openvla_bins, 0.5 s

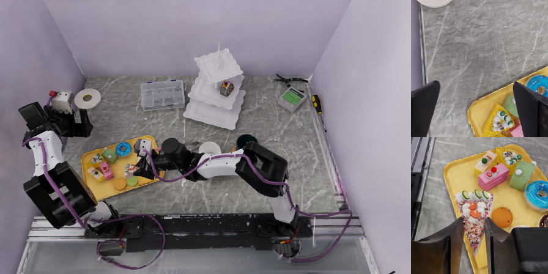R -248 117 889, -98 11 18, 1 -84 53, 27. L -475 -46 930, 7 -39 92, 100 9 -4, 90. Camera 944, 2 -52 -86

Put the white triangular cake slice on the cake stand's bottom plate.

231 94 133 125 138 139 46 128 128 128 128 128 128 253
